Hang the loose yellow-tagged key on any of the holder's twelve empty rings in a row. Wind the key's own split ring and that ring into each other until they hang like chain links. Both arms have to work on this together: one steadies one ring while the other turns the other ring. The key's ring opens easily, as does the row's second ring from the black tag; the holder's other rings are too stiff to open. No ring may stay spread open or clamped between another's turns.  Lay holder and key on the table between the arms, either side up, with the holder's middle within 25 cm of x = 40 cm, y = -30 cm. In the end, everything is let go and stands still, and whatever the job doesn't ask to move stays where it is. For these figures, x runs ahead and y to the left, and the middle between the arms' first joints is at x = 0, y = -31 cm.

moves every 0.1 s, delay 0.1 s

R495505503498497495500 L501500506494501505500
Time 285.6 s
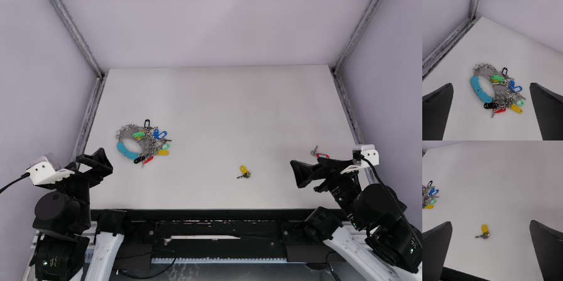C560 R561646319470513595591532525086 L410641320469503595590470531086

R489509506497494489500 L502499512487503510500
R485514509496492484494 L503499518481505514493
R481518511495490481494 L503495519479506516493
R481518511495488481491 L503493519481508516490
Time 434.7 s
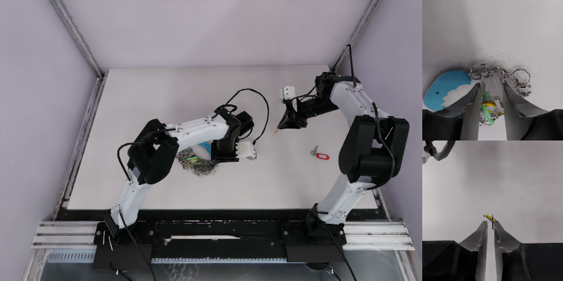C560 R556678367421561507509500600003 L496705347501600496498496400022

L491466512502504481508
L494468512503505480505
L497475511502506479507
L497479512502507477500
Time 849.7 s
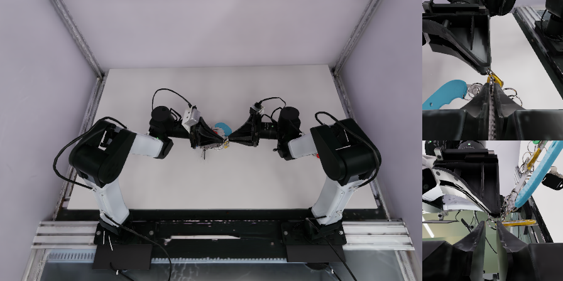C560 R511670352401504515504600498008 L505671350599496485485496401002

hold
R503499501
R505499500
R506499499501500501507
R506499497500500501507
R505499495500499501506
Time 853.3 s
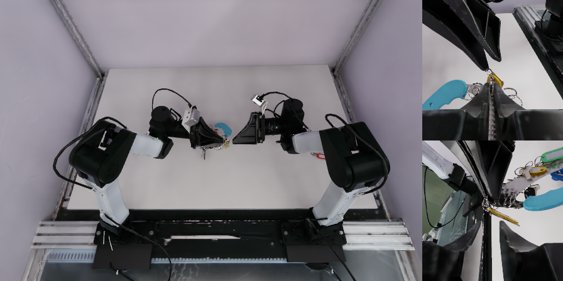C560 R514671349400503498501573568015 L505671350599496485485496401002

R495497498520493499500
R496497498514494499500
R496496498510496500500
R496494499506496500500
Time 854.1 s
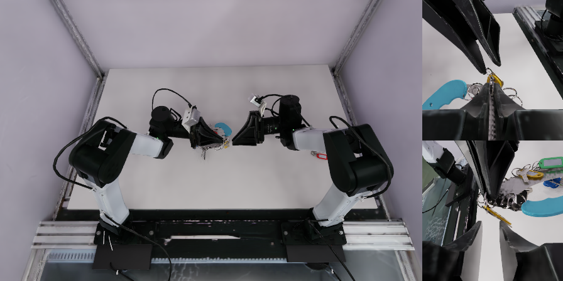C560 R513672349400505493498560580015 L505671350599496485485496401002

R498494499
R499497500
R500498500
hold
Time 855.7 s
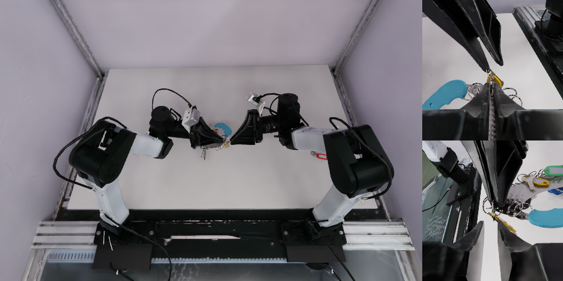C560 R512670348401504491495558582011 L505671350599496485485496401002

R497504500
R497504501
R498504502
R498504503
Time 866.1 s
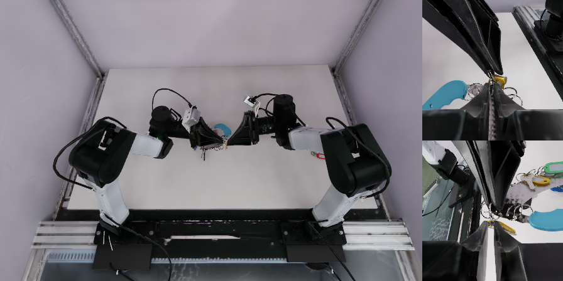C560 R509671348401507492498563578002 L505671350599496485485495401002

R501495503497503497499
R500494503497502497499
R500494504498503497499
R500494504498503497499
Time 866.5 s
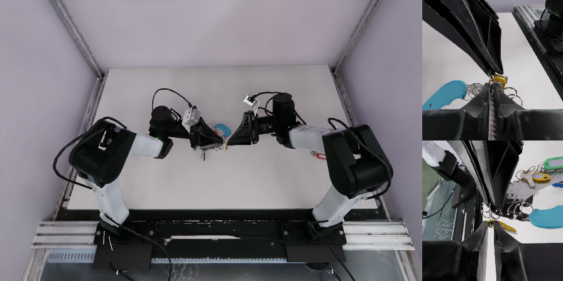C560 R509671348401509492500567574002 L505671350599496485485495401002

R500494504498503497499
R500493505498504496499
R500493505498504496499
R500493505498504496499
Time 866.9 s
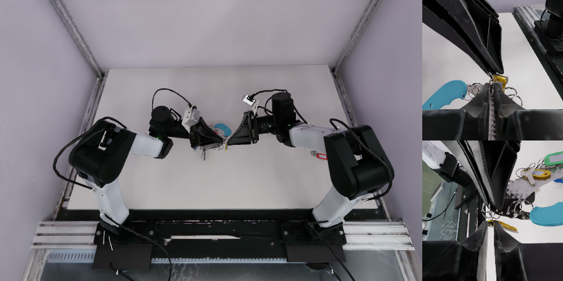C560 R509671348401511493503571571002 L505671350599496485485495401002

R500493505499504496499
R500494506500504497499
R500494505502503497499
R500494505503503498499
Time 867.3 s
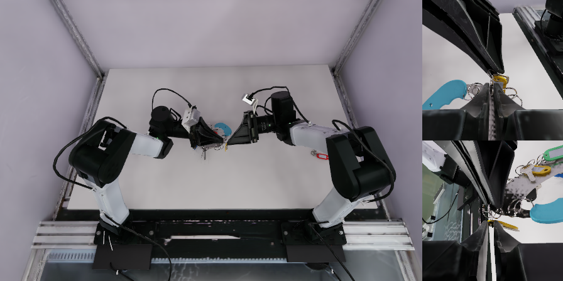C560 R509671348401514494506574567002 L505671350599496485485496401002

R500494505503502499499
R500494505504502499499
R500494505504502499499
R500494505504501500499
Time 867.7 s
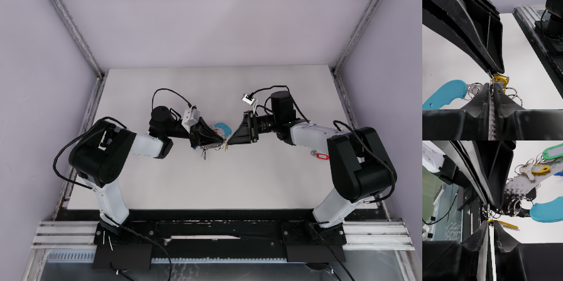C560 R509671348401515495508574567002 L505671350599496485485496401002

R500495504503501500499
R500496504 L499502499
R500496503 L499502499
R500497502 L500502498
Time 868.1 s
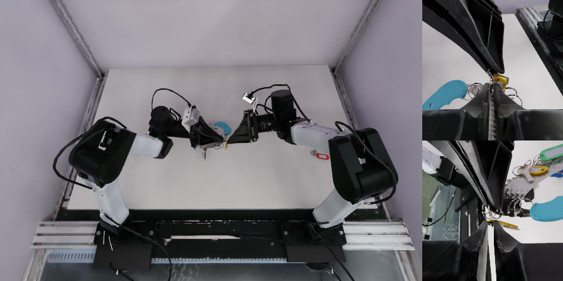C560 R509670349401516497510572568002 L505671351599496486486497401002

R500497501 L500502498
L500502498
L500502498
L500502498
L500502498
L500502498
L500502498
L500502498
L500502499
L500502499
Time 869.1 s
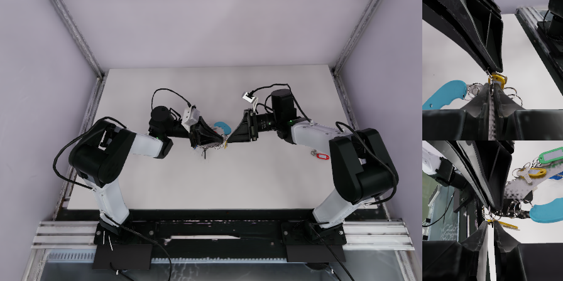C560 R509669349401516497510572569002 L505671351599496486486497401002

L500502499
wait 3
R500500499499500501499
R500500500499501502499
R500500500498502503499
R501502499497503503499
R501503498496503503499
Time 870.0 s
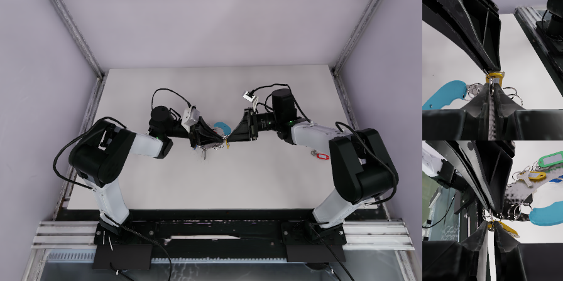C560 R509669349401514498509572569002 L505671350599496485485497401002

R501503498496504503499
R501503499496504503499
R502503499496504503499 L500501502
R502503500496505503499 L500501502
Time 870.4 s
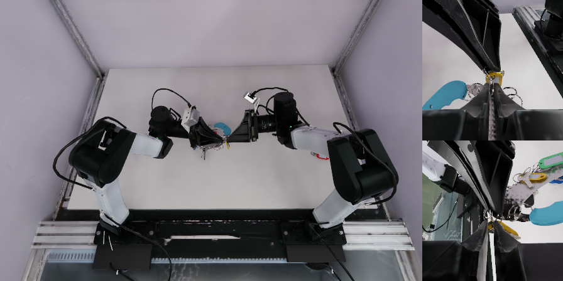C560 R509669349401512501509574567002 L505671350599496484484497401002

R502503500496505503499 L500501502
R502503500495505503499 L500501502
R502503500495505503499
R502503500495505503499
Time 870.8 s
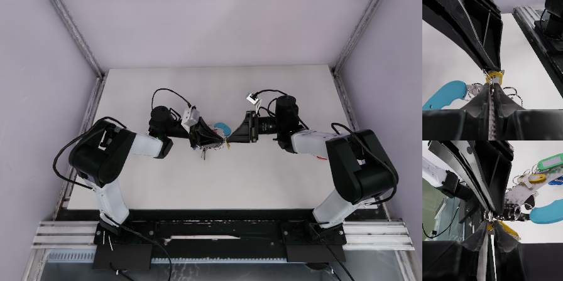C560 R509669349401509505510576565002 L505671350599496484484497401002

R502503500495505503499
R502503501495506504499
R502503501494506504499
R502502501494507504499
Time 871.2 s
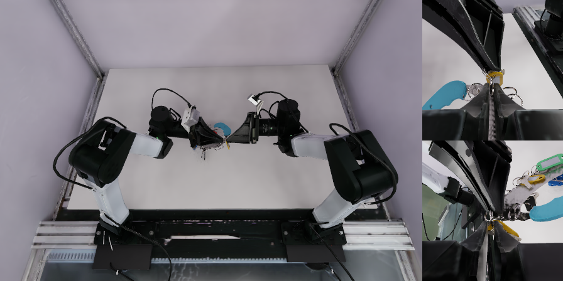C560 R509669349401507509511578562002 L505671350599496484484497401002

R503502501494508504499
R503502501494509505499
R502502502494510505499
R502502502495508504499
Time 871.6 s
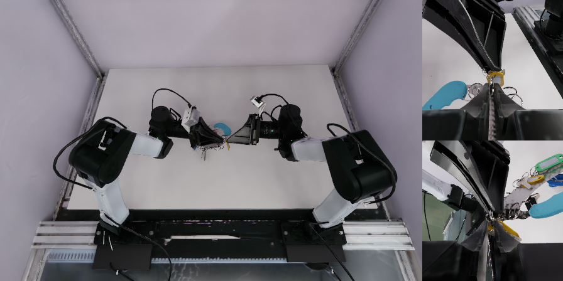C560 R509669349401504516512581557002 L505671350599496484484497401002

R501502503496506503499
R501502502498504502499
R501502502499503501499
R501502501
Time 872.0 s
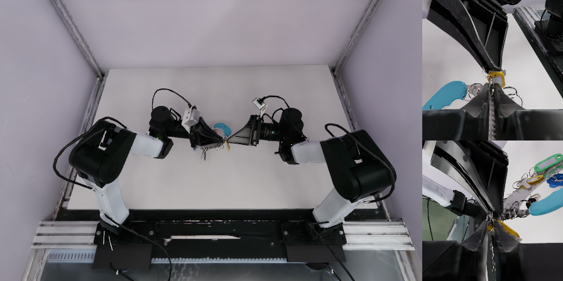C560 R509669349402503519513583554002 L505671350599496484484497401002

R501502501
hold
hold
hold
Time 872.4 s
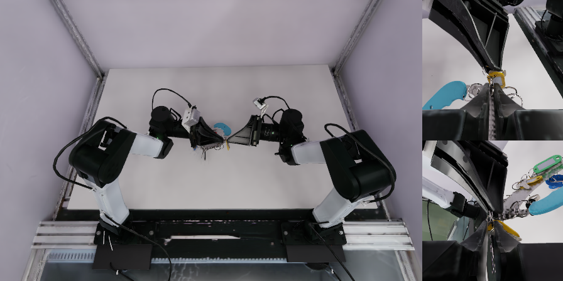C560 R510669349402502520513583554002 L505671350599496485485497401002

hold
hold
hold
R500501500498501501499
R500502501496502502499
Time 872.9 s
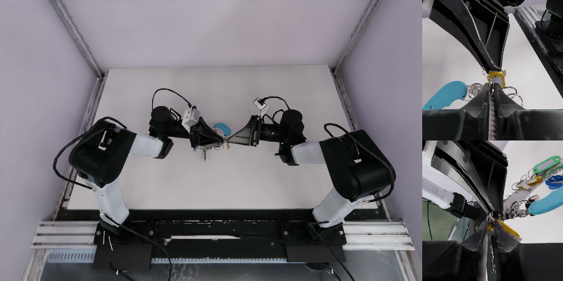C560 R510669349402502521513583554002 L505671350599496485485496401002

R499502501494504503499
R499502501493505504499
R499501502493506504499
R499501502493506504499
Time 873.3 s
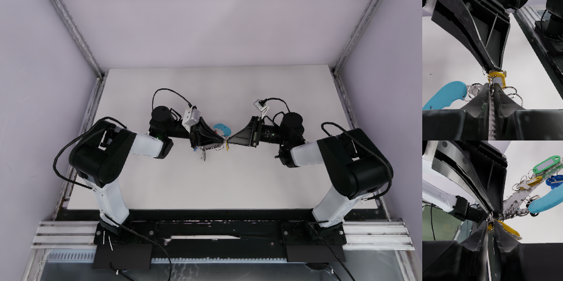C560 R510669349403500523512586550002 L505671350599496485485495401002

R499502503493506503499
R499501503493506503499
R500501504492507504499
R500502504492507504499
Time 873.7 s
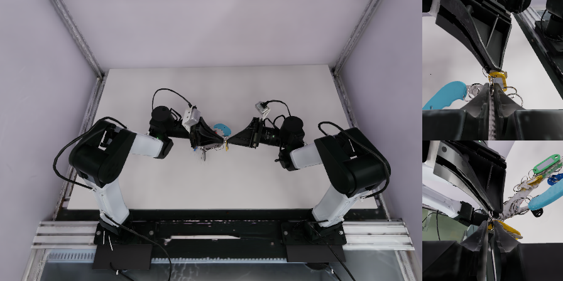C560 R510670349404498528511590543002 L505671350599496485485495401002

R500501504493508504499
R500501504493508504499
R500501504493508504499
R500501505493508504499
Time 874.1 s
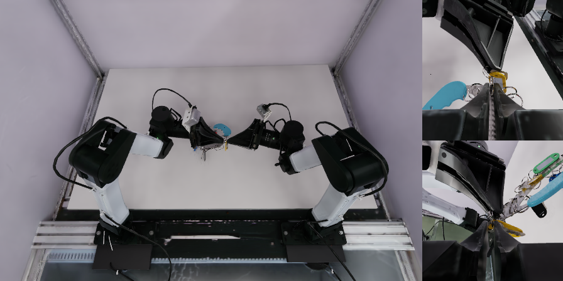C560 R510670349405497532510592538002 L505671350599496485485495401002

R500501505493508504499
R500501505493508503499
R500502505493508503499
R500502505493509503499
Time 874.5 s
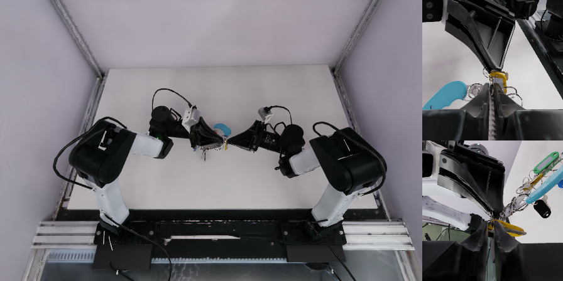C560 R510670349407495537508595532002 L505671350599496485485496401002

R500502505494507502499
R500502506496506501499
R499502506498504500499
R499502505498504500499
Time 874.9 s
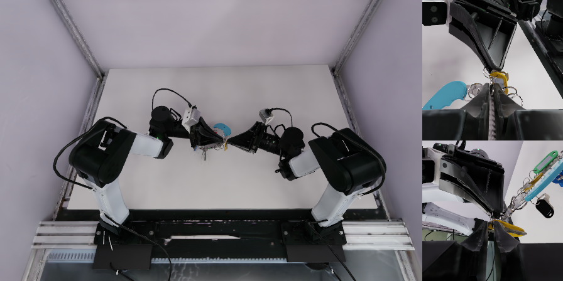C560 R510670349409495541507596527002 L505671350599496485485496401002

R499502505499504500499
R500502505499503500499
R500502504499503500499
R500502504
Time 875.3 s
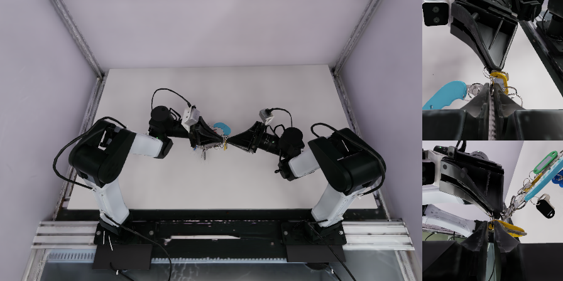C560 R510670349409495542507596526002 L505671351599496486486496401002

R500502503
R501502503
R501502502 L501500498
R501502502 L501501498
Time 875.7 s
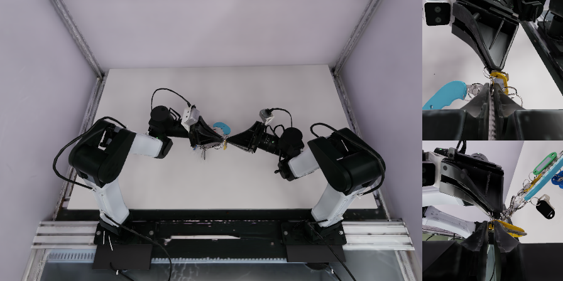C560 R510670349410495543507596526002 L504671351599496487486496401002

R500502501 L501501498
R500502501 L501501498
L501500498
L501500498
L501500498
L501500498
L501500498
L501500498
L501500498
L501500498
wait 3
R501501500498502500499
R501501500496505501499
R502501500493507502499
R503500501492509503499
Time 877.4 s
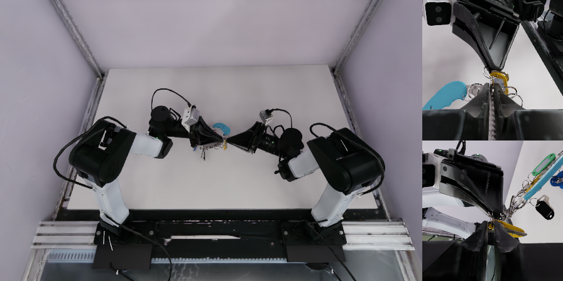C560 R509670349411495545507597524002 L504672351599496487486495401002

R503498501492509504499 L500497498
R504498501493510504499 L500496499
R504498501493510504499 L500496499
R504497501492510504499 L500496499
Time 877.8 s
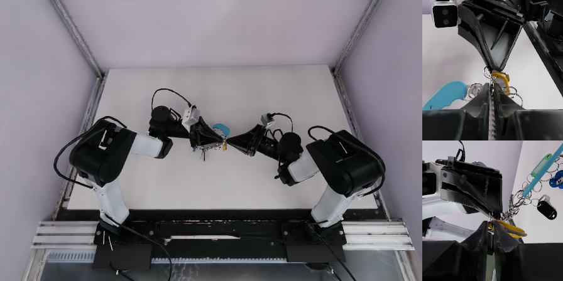C560 R510671349415496553505599516002 L504672351599496487486494401002

R504497501492510504499 L500497499
R504497501492510503499 L500497499
R504497502493510503499 L500497499
R504497502493511503499 L500497499
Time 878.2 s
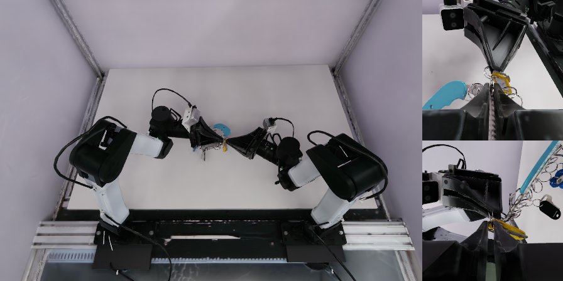C560 R510671349419498559504599509002 L505672351599496486486494401002

R503498502494511503499 L500497500
R504498502494511503499 L500497500
R504498503494511503499 L500498499
R504498503494511502499 L500498499
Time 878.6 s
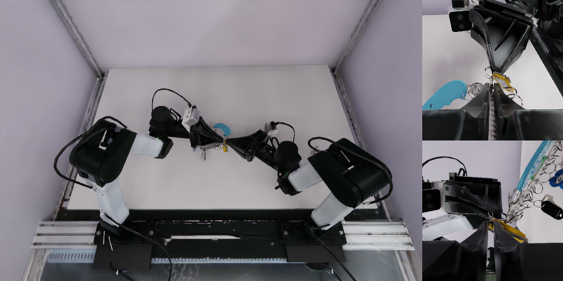C560 R509671349425499566502600504002 L505672351599496486486495401002

R504499503494511502499 L500498500
R504499503494511502499 L500498500
R505500504494512502499
R504500503493512502499
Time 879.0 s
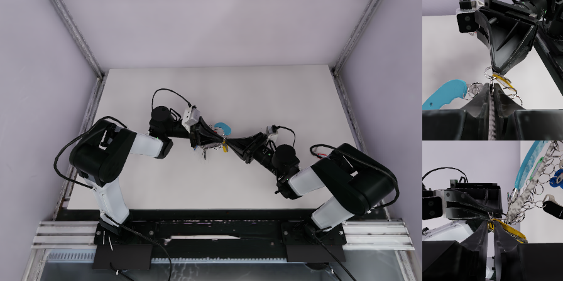C560 R509670348431501572501600499002 L505672351599496486486495401002

R505500504495509501499
R505500504496506501499
R504500504498503501499
R504500504498503500499
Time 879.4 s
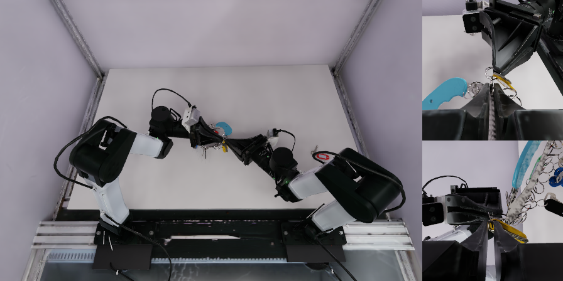C560 R509670348436503576500600495002 L505672351599496486486495401002

R504500504499503500499
R504500503
R503500503
R503500503
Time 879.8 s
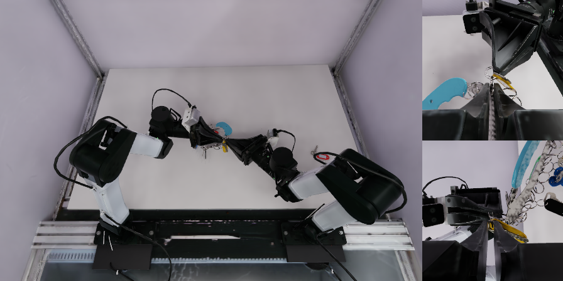C560 R509670348436504577500600494002 L505672351599496486486495401002

R503500503500504500499
R503500503500506500499
R503500503499508500499
R503500503499509500499
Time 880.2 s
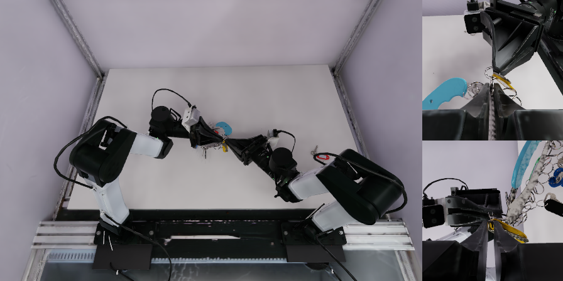C560 R509670348437504578499600494002 L505671351599496487486496401002

R504500503499509500499
R504501503500509500499
R504501503500509500499
R504501503500509500499
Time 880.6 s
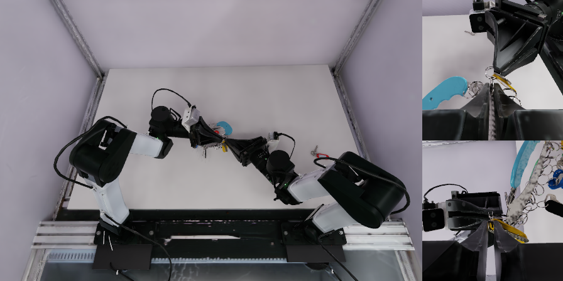C560 R509670348443505582499600493002 L504671351599496487487496401002

R505501502500509500499
R505501502499509500499 L500499498
R505501502499509500499 L500499498
R505501503499509500499 L500499498
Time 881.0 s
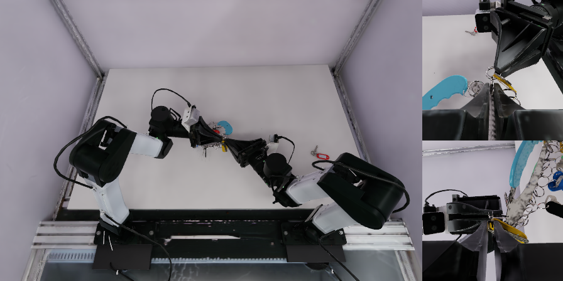C560 R509670348448505585499600493002 L504671351599496487487496401002

R505501503499510500499 L500499498
R505501503499510500499 L500499498
R505501504499510500499
R504501504500510500499
